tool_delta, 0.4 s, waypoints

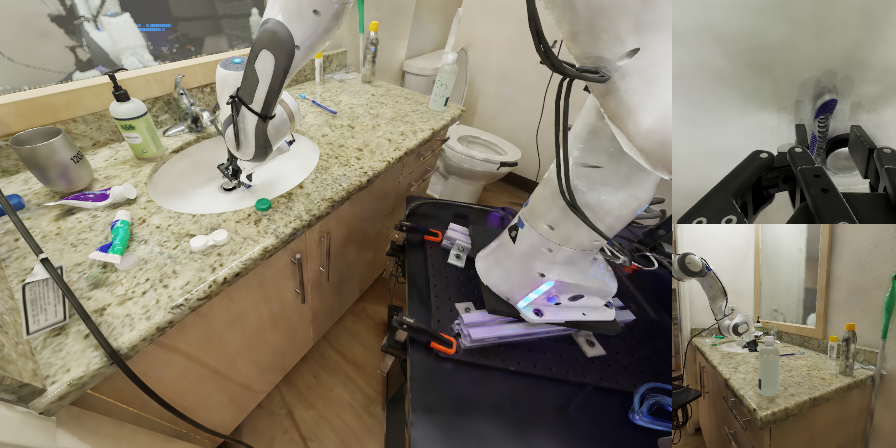R -254 489 648, -21 96 19, -67 0 -75, 36. Camera 369, 3 71 70, 100 -4 0

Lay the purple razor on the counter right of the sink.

R494500513500497500499
